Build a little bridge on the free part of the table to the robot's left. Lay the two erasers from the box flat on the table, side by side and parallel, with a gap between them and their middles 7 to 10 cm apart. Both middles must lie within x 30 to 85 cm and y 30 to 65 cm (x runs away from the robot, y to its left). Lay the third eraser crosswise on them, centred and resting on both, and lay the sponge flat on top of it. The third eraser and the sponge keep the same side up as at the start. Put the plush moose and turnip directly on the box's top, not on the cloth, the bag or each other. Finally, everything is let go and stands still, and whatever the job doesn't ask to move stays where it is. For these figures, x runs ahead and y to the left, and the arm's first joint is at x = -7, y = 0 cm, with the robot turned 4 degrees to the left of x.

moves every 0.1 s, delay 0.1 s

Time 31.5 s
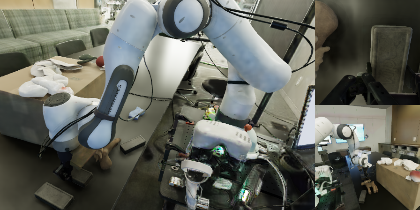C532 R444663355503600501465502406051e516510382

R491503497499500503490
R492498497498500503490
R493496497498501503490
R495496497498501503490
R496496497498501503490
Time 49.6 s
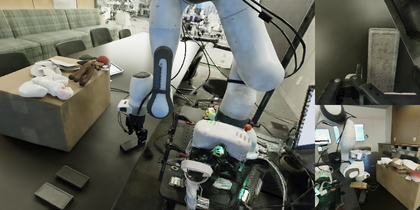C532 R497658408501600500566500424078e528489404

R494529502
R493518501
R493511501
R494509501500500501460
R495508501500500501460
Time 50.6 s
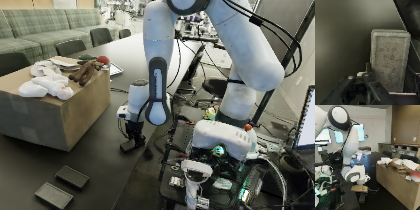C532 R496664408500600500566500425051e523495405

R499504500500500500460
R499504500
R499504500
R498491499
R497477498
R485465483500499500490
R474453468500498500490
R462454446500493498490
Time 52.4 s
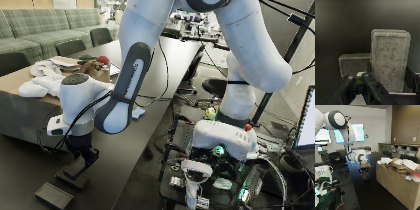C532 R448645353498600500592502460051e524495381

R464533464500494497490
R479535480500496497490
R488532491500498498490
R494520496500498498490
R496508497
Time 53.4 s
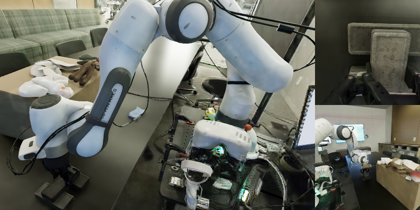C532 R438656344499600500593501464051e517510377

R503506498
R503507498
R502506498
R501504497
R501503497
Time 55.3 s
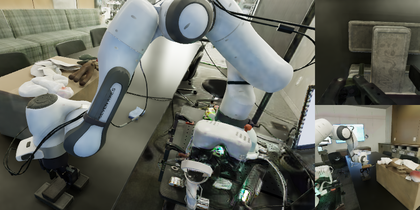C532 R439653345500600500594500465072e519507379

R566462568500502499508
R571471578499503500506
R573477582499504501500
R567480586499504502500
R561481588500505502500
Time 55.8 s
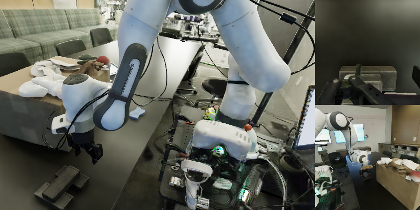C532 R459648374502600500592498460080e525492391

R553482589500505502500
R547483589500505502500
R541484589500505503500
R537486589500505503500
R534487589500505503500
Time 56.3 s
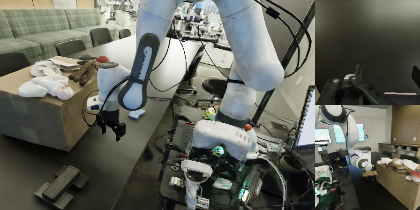C532 R473647408503600500588498453080e531486407

R533488589500505503500
R531489588500505503500
R530489587501505502500
R528490585501505502500
R526491584501505502500
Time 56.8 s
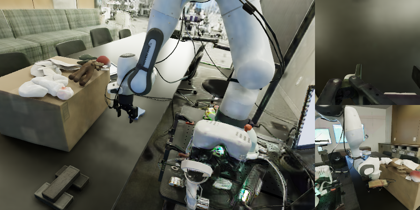C532 R482647440502600500585498447080e537485423

R524494584500504502500
R524498585500503501500
R522506578
R519513570499501501500
R512522548
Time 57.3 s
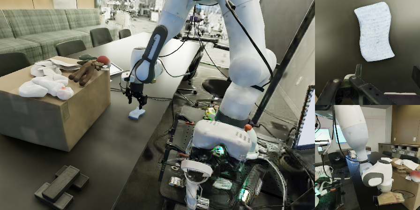C532 R491646472501600501582500442080e544488437

R507528529
R502522511
R498514502
R497504500
R498498501
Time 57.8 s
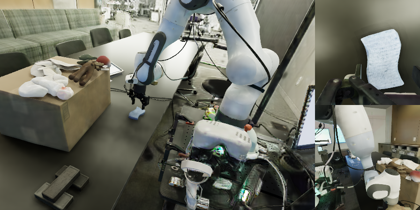C532 R493655479501600499582498442080e545494444

R500495502
R501495501
R502496501
R502496501
R502496500
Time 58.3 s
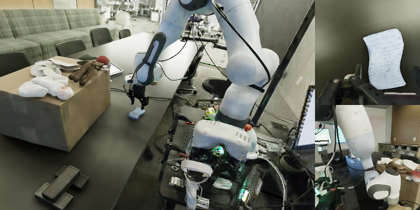C532 R492655479501600499583499444080e545495444

R501496499
R501496498
R502497497
R502497497
R502498498
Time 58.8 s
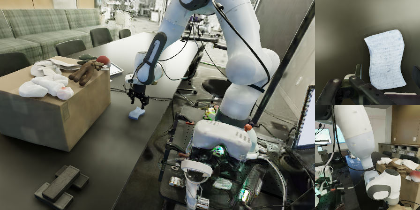C532 R492654479500600500582500443080e545494445

hold
hold
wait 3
R500518499
R501534498
R501542499
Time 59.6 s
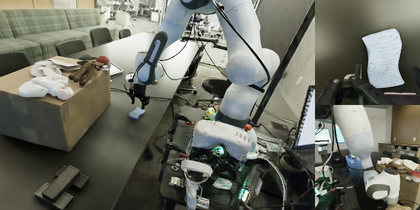C532 R493656478500600499582500443080e545496445

R500547501
R497537504
R495526507
R493516507
R494510508
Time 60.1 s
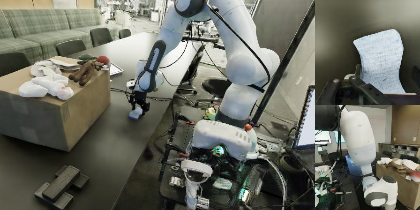C532 R494664477499600498582500442080e542502448

R494508507
R496508506
R497508504502499499460
R498507502501499499460
R499505501500499499460
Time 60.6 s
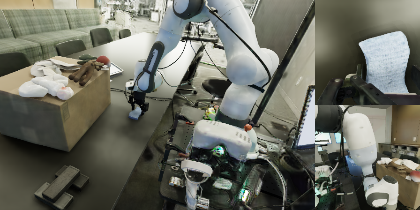C532 R493665478500600500582500443068e541503447

R499502501500500500460
R501500501500500500460
R501500501500500500460
R501500500500500500460
R501500500500500500460
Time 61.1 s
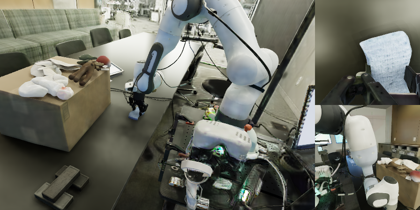C532 R493666479500600500582500443053e540503447

hold
R501487498
R500475495
R495464475
R491454454
R486454427
R484457408
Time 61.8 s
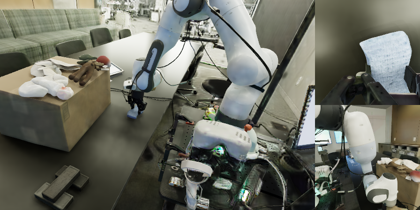C532 R488660472499600501582501443053e539499441

R484464399
R485470397499499499490
R487474401
R487477405
R485478408500500500490
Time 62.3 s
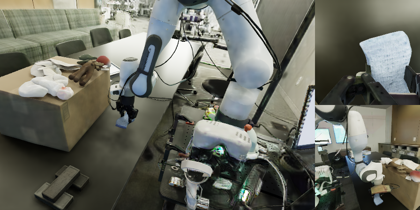C532 R478652434500600499584499446053e533490422

R483478410
R479478411
R477479412501501500490
R473479415
R469479417501500498490
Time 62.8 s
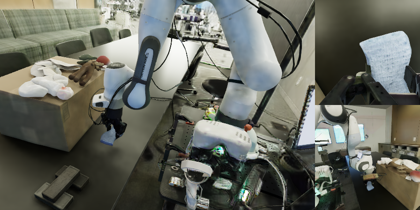C532 R467648395498600499585501447053e529488402

R464480419
R460481420
R456484420
R454489418499501497490
R454498420499501497490
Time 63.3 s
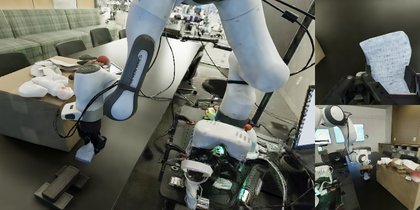C532 R451640364498600501586502448053e526491386

R454506421499501497490
R463519437499501497490
R471529452499501497490
R483532472499501497490
R491531486499502497490
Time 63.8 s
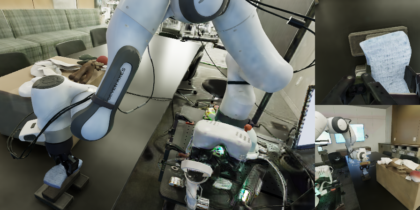C532 R439645345498600501586503449053e522500378

R496520495499502497490
R497509497499502497490
R498500496
R500496496
R502496496
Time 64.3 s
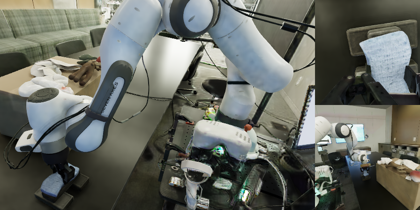C532 R437651345498600501586502448053e519507377

R504497497499501497490
R503501496
R503506496
R502506496
R502506497
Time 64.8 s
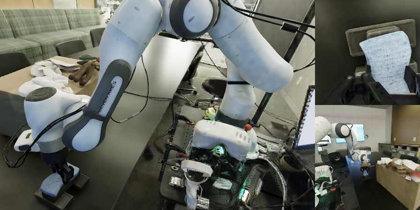C532 R438652345500600501585500447053e519507376

R501504497
R501503497
R501502497
R501502497
R501502497
R501502498
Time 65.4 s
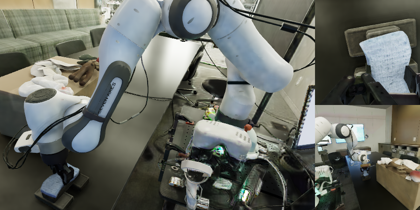C532 R438652344500600501585500447053e519508376

R501501498
R501501499
hold
hold
hold
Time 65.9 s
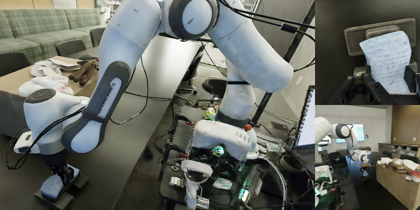C532 R438652344500600500585500448053e518508376

R501501500500500500525
R501501500500500500525
R501500500500500500525
R500500501500500500518
R498481502500500501509
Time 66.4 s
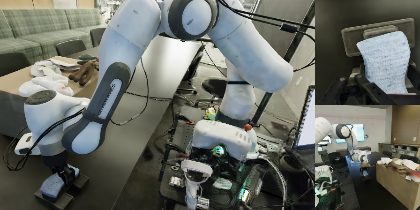C532 R439653343501600500585499448077e519507376

R497463502
R498439502
R502420503
R507418505
R511425507
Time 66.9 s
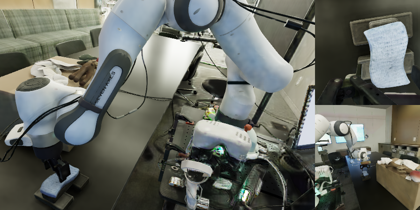C532 R435635342499600500585501448078e522500377

R514450509
R515472510
R514488509
R513496508
R510496507
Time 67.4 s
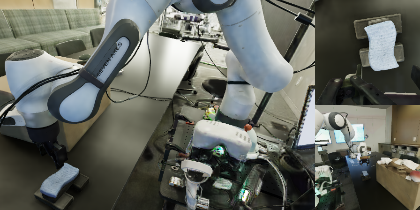C532 R436626342500600500585500448078e527492378

R508494507
R506493506
R504493504
R502494502
R501497500
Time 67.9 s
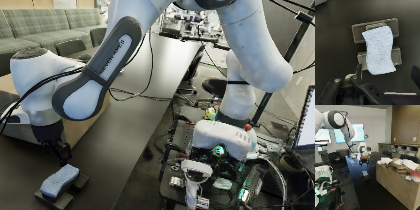C532 R438625344501600500585499448078e527490379

hold
R498502499
R497503499
R497503500
R497503500
R497503500
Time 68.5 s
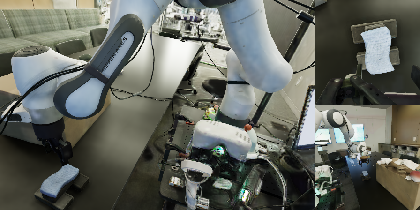C532 R439624344501600500585500448078e528489380

R497503500
R498503500
R498503500
R498503500
R498502500
R498501500
R497500500
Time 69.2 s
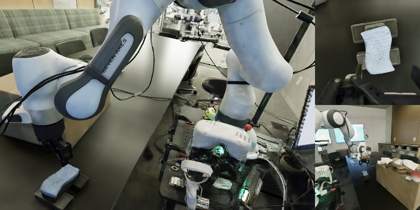C532 R439625344500600500585500448078e528490380

R497499500
R497499500
R498500501
hold
hold
hold
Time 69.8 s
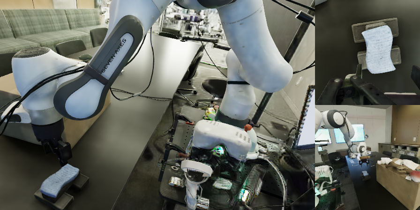C532 R438625344500600500585500448078e528490380

hold
hold
hold
hold
hold
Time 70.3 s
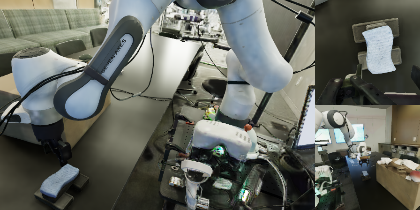C532 R438625344500600500585500448078e528490380

hold
hold
hold
hold
hold
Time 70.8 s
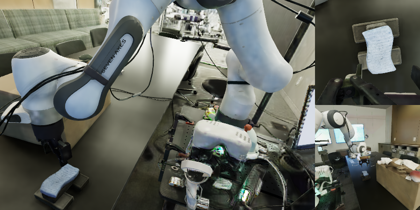C532 R438625344500600500585500448078e528490380

done
